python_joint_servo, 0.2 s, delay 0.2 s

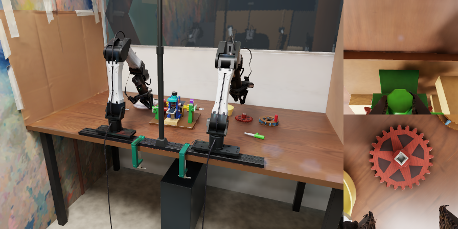R joints -1 114 93 -54 12 40, 441 -295 127, 23 -22 -95, -69 -72 0, 47. L joints 2 97 59 -49 24 -93, 294 192 77, 5 -40 -91, 100 9 2, 17. Camera -982 -405 575, 88 32 -36, 34 -94 0
right.servo_j([-0.024, 1.998, 1.632, -0.950, 0.208, 0.704])
right.gripper.move(0.047)
left.servo_j([0.032, 1.690, 1.024, -0.864, 0.424, -1.623])
left.gripper.move(0.017)

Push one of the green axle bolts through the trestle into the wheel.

right.servo_j([-0.072, 2.126, 1.725, -0.938, 0.152, 0.630])
right.gripper.move(0.048)
left.gripper.move(0.000)
